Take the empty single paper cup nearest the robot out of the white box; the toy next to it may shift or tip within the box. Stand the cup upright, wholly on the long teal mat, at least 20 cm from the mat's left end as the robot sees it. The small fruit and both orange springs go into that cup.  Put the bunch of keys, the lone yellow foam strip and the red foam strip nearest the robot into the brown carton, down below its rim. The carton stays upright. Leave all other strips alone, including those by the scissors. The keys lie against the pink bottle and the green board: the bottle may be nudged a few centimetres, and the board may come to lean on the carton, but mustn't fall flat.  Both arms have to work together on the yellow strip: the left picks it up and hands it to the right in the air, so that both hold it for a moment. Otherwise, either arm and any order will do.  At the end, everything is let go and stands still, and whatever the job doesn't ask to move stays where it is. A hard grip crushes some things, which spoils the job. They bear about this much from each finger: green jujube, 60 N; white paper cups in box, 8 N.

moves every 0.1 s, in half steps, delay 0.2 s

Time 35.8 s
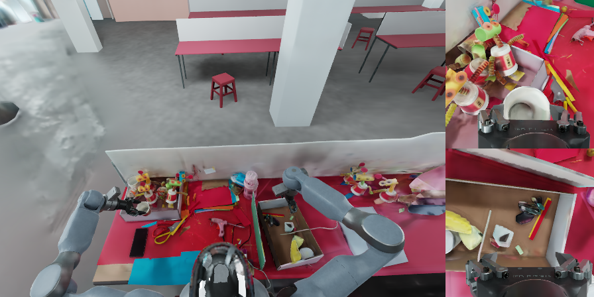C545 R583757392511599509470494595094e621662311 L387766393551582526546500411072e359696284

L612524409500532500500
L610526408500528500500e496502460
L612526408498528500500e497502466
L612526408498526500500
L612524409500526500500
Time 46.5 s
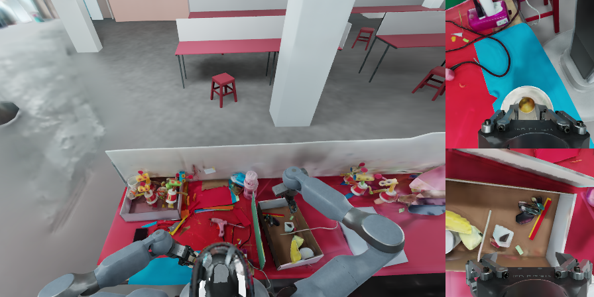C545 R583757392511599509470494595094e621662311 L458796334540592500467515407033e359706280

hold
hold
hold
hold
hold
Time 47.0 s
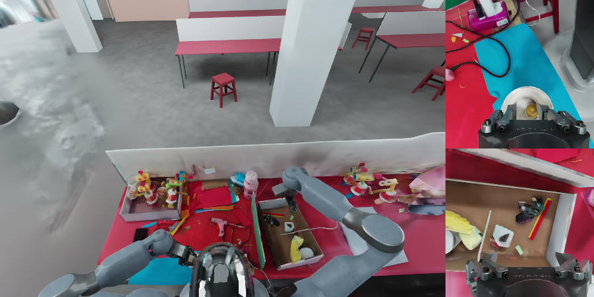C545 R583757392511599509470494595094e621662311 L459796334540592500467515407033e359706279

L492468500
L484436499
L473418528505508505500
L471420549508516511500
L474458593514528520500
L478496621518536527500
L482514630516538527500
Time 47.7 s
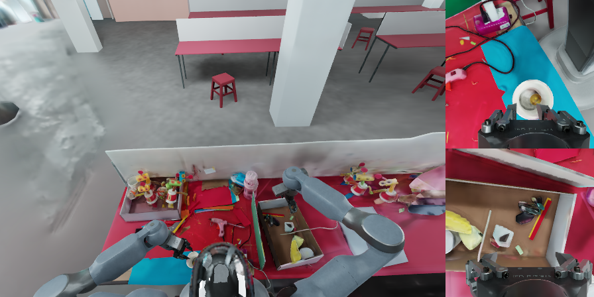C545 R583757392511599509470494595094e621662311 L452781343532595500455515412033e361705285

L478518629514538528500
L476520630514536530500
L475520628514536530500
L475520626514538530500e548484586
L473518626514538530500e549476580
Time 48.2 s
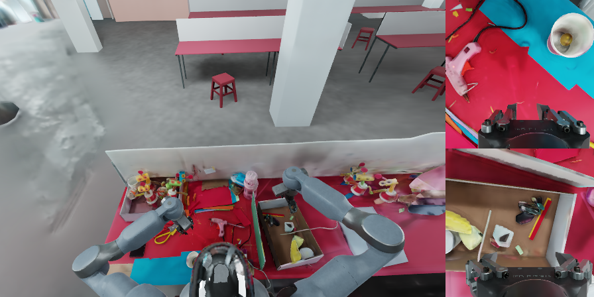C545 R583757392511599509470494595094e621662311 L447786375508599507424511436033e373714311

L473518626514536530500
L473518628516536529500
L476520619514536528500
L476518611512534528500e545470552
L478516592511526522500e538464543
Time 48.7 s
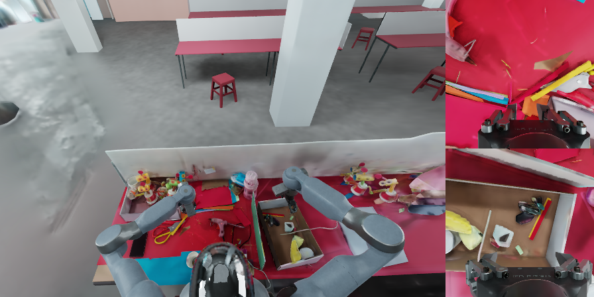C545 R583757392511599509470494595094e621662311 L441791410485596524405493470033e387711329

L479510578510522518500
L484504542504510511500
L496502511
hold
hold
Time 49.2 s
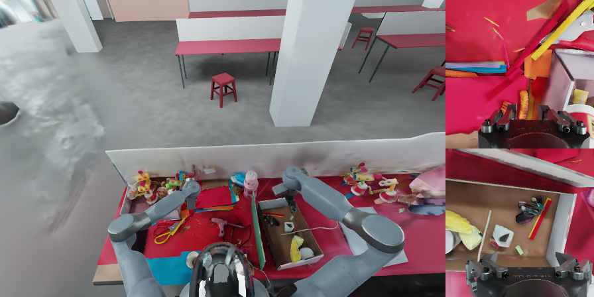C545 R583757392511599509470494595094e621662311 L438793422479593531403484481033e393708336

hold
L496520509
L491540518500496500500
L488558519
L486564519498494500500e521506514
L487552515e517498513
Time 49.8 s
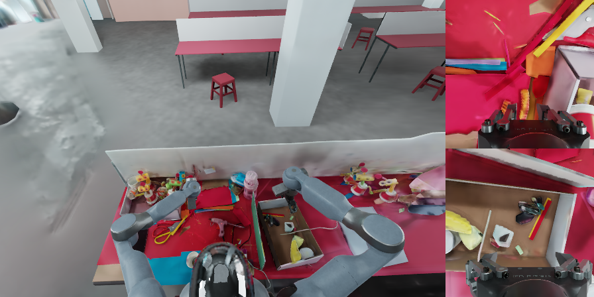C545 R583757392511599509470494595094e621662311 L437799426478592531403484480033e395709337

L486534513
L490514510502500500472
L496508503500500500472
L500506498500500500481
L500504498500500500495
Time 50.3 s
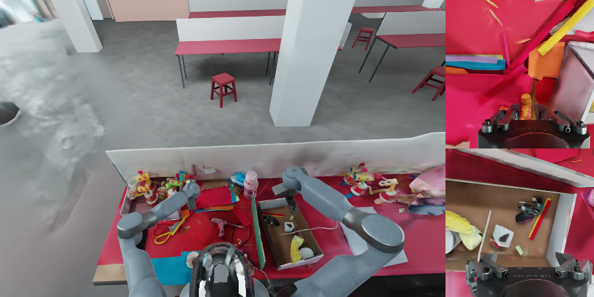C545 R583757392511599509470494595094e621662311 L435806428478593530404484478012e398709339

L501488487500500500495e492480500
L503472477500500500495e483470495
L506458462
L511458447
L517466441
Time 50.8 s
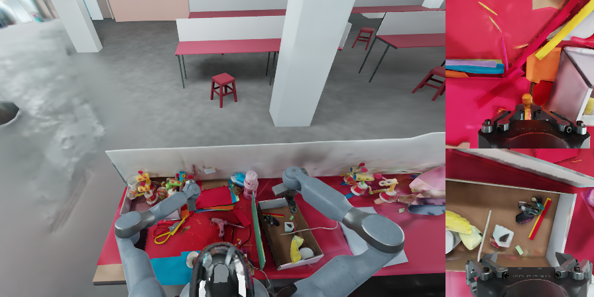C545 R583757392511599509470494595094e621662311 L435802424477592530404484477011e395707338

L518466447
L512478471
L506490491e496486499
L502496500e500488502
hold
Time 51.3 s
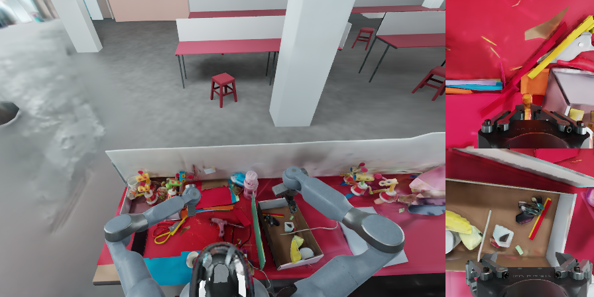C545 R583757392511599509470494595094e621662311 L437797414477593530404484477011e390704334

hold
hold
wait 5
L505474476489494488490
L513448452481488475490
L515414442477480466490
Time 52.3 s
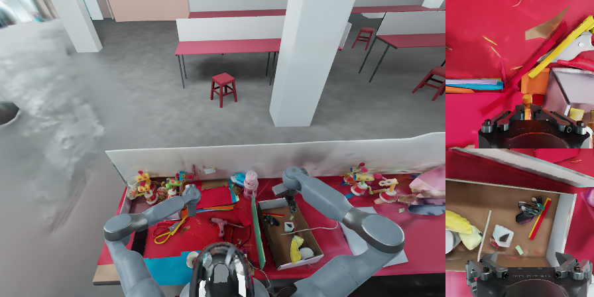C545 R583757392511599509470494595094e621662311 L439796411480595526404486477011e388701332

L522404426471476459490
L523414414471476457490e451450453
L523428405469476457490e450456445
L524454391467476458490
L527472382467476458490
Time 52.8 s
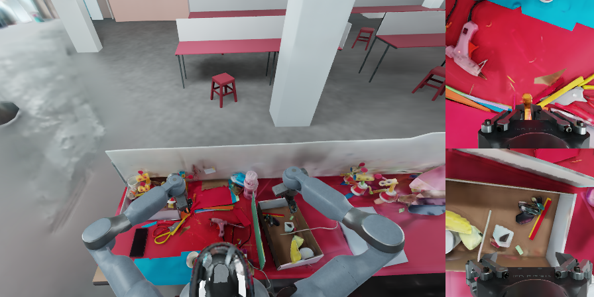C545 R583757392511599509470494595094e621662311 L445775390515599499411513457011e377694322

L529486375467476458490
L535492372467476458490
L533494371467476458490
L532494369467476458490
L534496366466476456490
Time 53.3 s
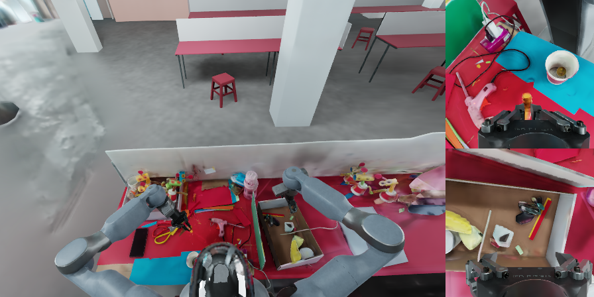C545 R583757392511599509470494595094e621662311 L454770359554582479432527432011e365694301

L534502366466478456490
L522548408478486472490
L510590449487494488490
L504590479493498495490
L499576494
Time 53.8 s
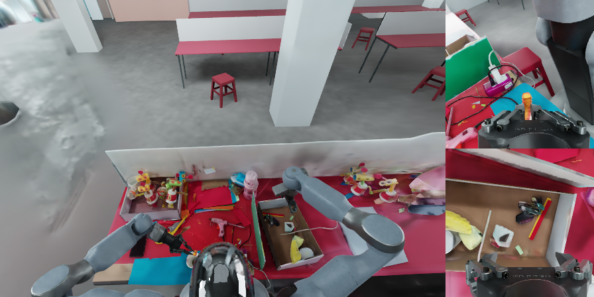C545 R583757392511599509470494595094e621662311 L460777334578557475452529417011e359697284

L498560500e507532513
L498554498e506532509
L498530500500500500514
L498512502500500500514
L499502504502500500512
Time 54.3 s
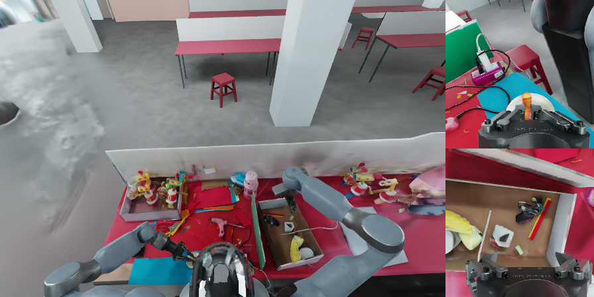C545 R583757392511599509470494595094e621662311 L460791333579556474453527416016e360702287

hold
hold
hold
hold
L487472505
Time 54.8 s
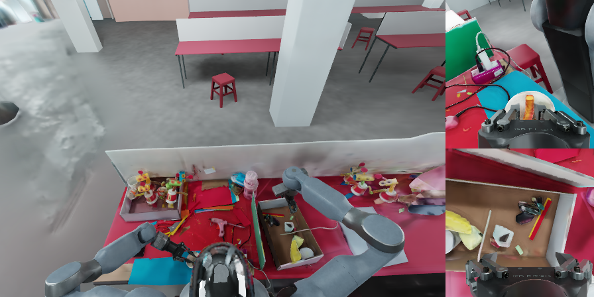C545 R583757392511599509470494595094e621662311 L460791333579556475453528416024e360702287

L476442511
L468440552519506512500
L471454579533514524500
L484474599543518528500
L490496602545520531500
L494510601547520531500e515524544
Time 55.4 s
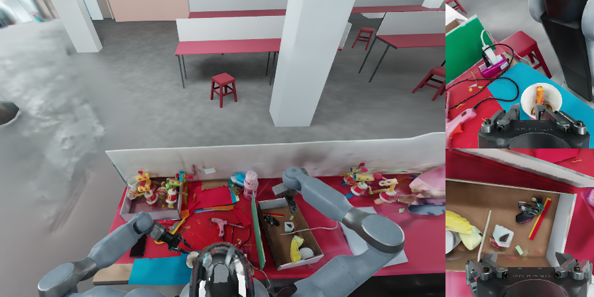C545 R583757392511599509470494595094e621662311 L452782347568571481442535426024e360700288

L497512603547520529500e517530541
L497518597545520530500
L496518597545520530500
L496514599545520530500
L496516601545520531500
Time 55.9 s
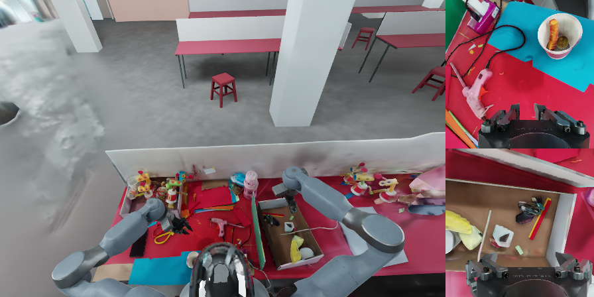C545 R583757392511599509470494595094e621662311 L449787374542591505420540456024e364704299

L498516598545520531500
L497518595545520530500e523536530
L495522595545520530500e523540524
L497526593543520530500
L495524593543518530505
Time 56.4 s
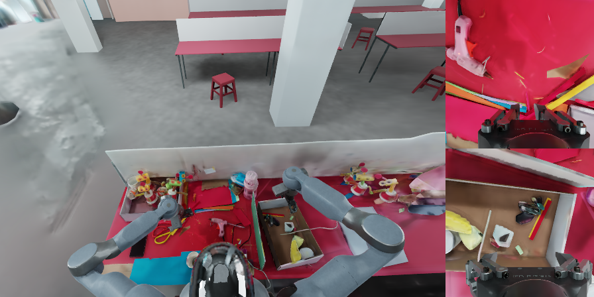C545 R583757392511599509470494595094e621662311 L446791401519590540404526486024e370710308

L492526589541518530505
L493526575534514526500
L491524565529512523500e521532514
L493516534515506513500e511522504
L497512507
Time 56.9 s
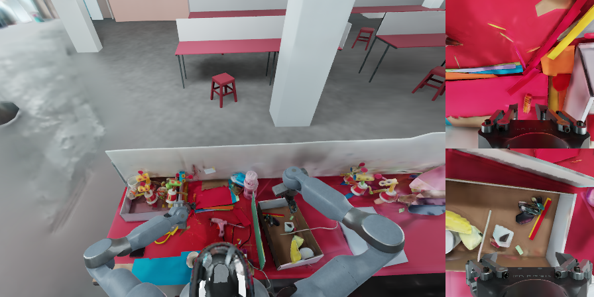C545 R583757392511599509470494595094e621662311 L445795424506573568400501507029e375716313

hold
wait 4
L501514516
L502530530
L500544541
L496554542
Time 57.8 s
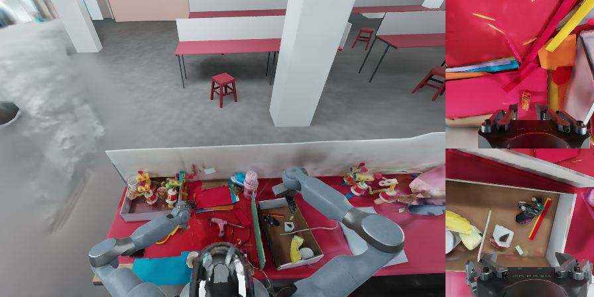C545 R583757392511599509470494595094e621662311 L445798428505572569400500507029e378720316

L494546532
L495536524
L496520511500500500476
L498512502500500500476
L497508496500500500484
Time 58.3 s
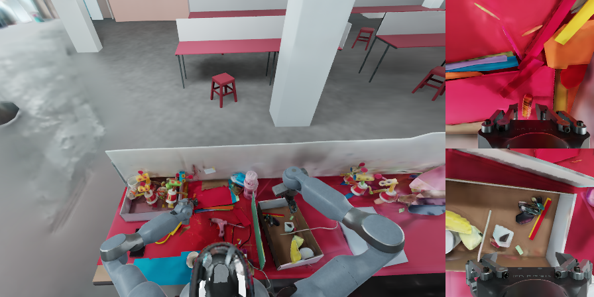C545 R583757392511599509470494595094e621662311 L445806436505572569400500507022e383723320

L497508496
L499492486
L497476476
L497464456
L499456445
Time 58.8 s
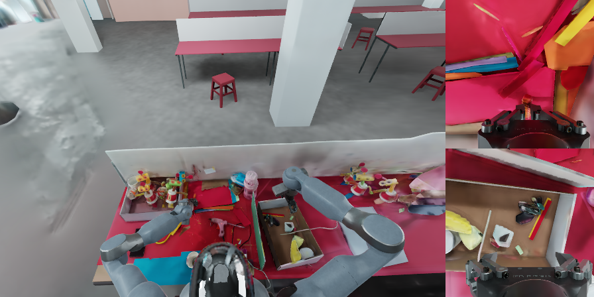C545 R583757392511599509470494595094e621662311 L444805434505572569400500507010e382723319

L504460440
L507466443e472496463
L507482466e485502475
L505494485
hold
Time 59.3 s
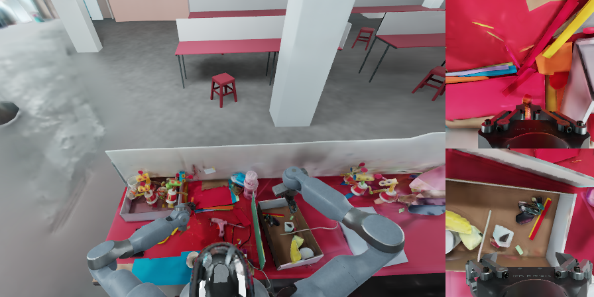C545 R583757392511599509470494595094e621662311 L444797422505572569400501507010e376720312

hold
hold
hold
L503476473489492494490
L506452448477484488490
L518416429470480482490
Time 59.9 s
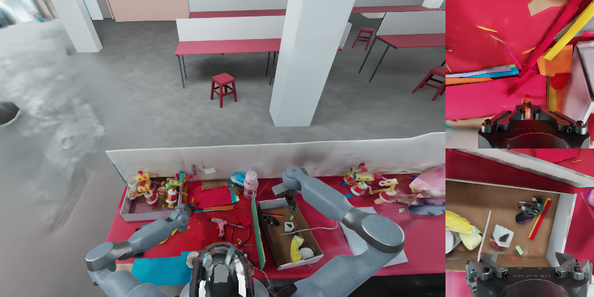C545 R583757392511599509470494595094e621662311 L443797419504575566400502504010e375719311

L521406414465476479490
L521414404465474477490
L521430394463472477490
L520456381461472477490
L522470379463472479490
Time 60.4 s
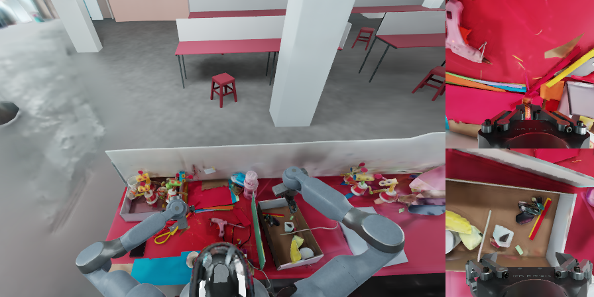C545 R583757392511599509470494595094e621662311 L447779394508592538404517477010e371713309

L519484374461472479491
L521486373461474477490
L518490372461472479491
L518492370461472479491e471470449
L520492369461472477491e469466441
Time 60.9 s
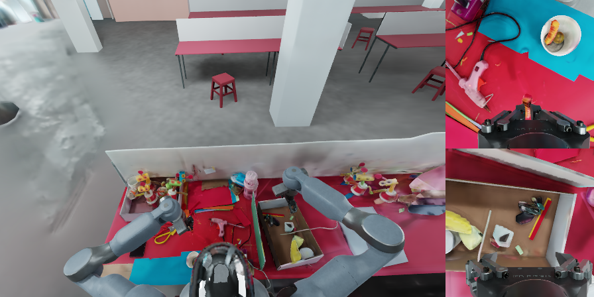C545 R583757392511599509470494595094e621662311 L453774358523597503421521443010e366708300

L516494372461472479491
L514538407473482487491
L509582445484490493491
L504588471491496496491
L498574488
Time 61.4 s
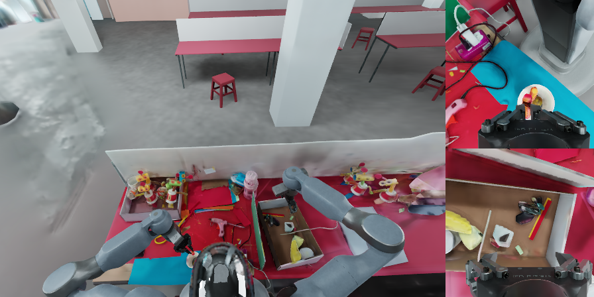C545 R583757392511599509470494595094e621662311 L457780336536592486434515427010e361705289

L498560500
L502552498
L500530500498500500516
L500512500498500500516
L500504500500500500513
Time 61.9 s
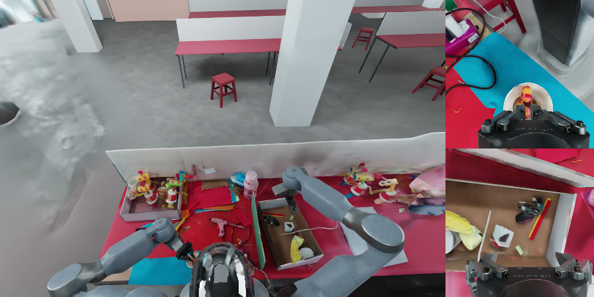C545 R583757392511599509470494595094e621662311 L457794334537592485434514426011e362708289

L502502500
hold
hold
hold
hold
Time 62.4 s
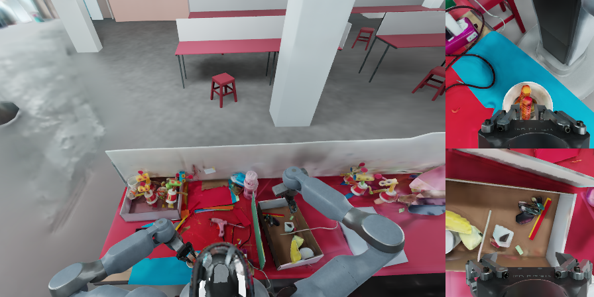C545 R583757392511599509470494595094e621662311 L457794334537592485434514426024e362708289

hold
hold
hold
hold
hold
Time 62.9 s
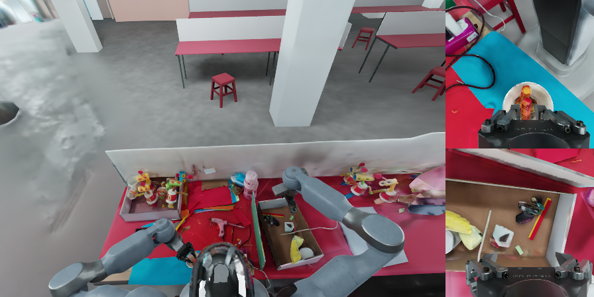C545 R583757392511599509470494595094e621662311 L457794334537592485434514426024e362708289

hold
hold
hold
hold
L494476501
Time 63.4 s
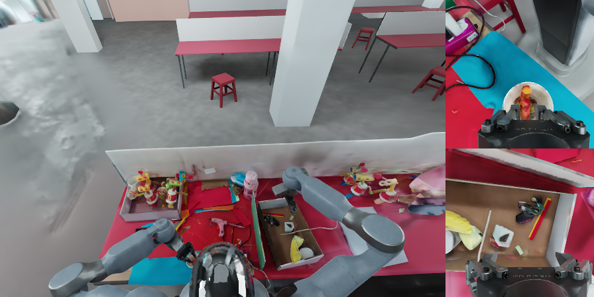C545 R583757392511599509470494595094e621662311 L457794334537592485434514426024e361707288

L491450504
L476424511
L468414511
L454426514
L448440513
L449458511
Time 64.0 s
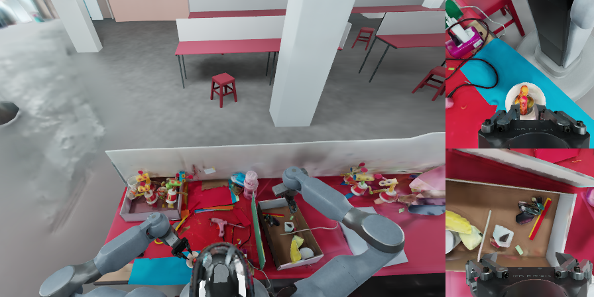C545 R583757392511599509470494595094e621662311 L451778335537592484434514426024e360702285

L457468511
L477484507
L491492506
hold
hold
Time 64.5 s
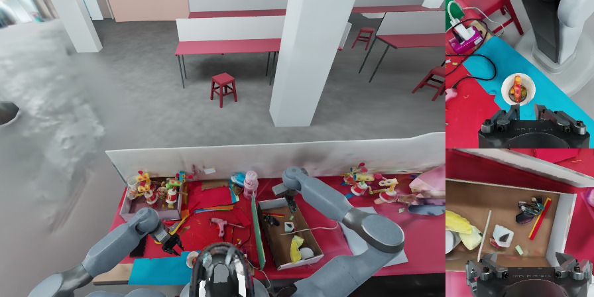C545 R583757392511599509470494595094e621662311 L443772337537592485434514426024e358698280

hold
hold
hold
hold
hold
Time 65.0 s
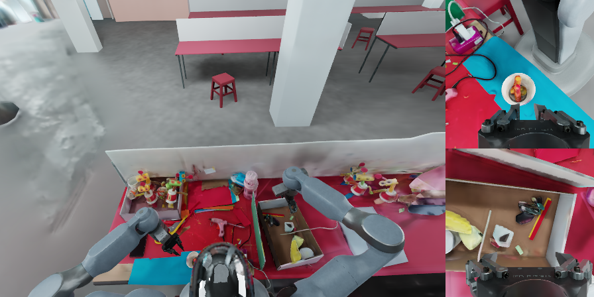C545 R583757392511599509470494595094e621662311 L443772337537592485434514426024e358698280

hold
hold
hold
hold
hold
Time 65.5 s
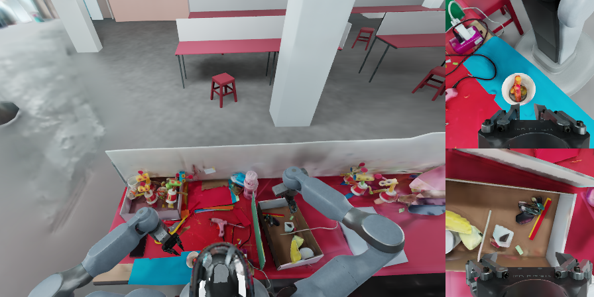C545 R583757392511599509470494595094e621662311 L443772337537592485434514426024e358698280

hold
hold
hold
hold
hold
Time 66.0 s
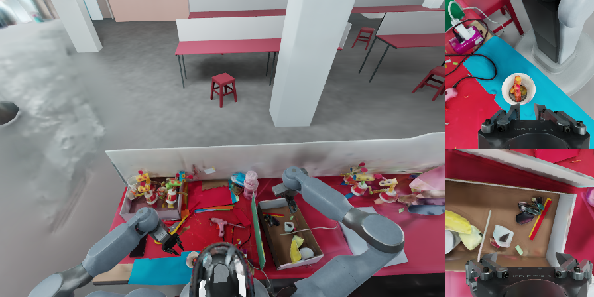C545 R583757392511599509470494595094e621662311 L443772337537592485434514426024e358698280

done
